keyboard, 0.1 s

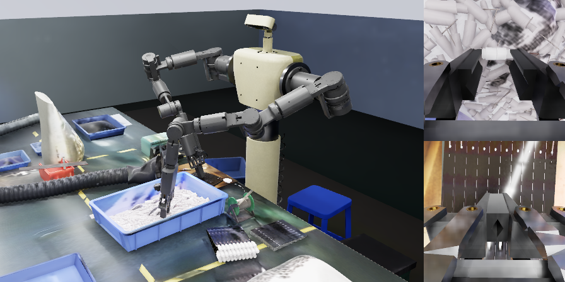R -52 846 1852, 31 92 -23, -58 -1 -81, 0. L -184 837 1478, -15 99 6, 20 -3 98, 29. Camera 878, 0 34 94, 100 0 0

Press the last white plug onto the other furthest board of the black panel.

L> f1 z17
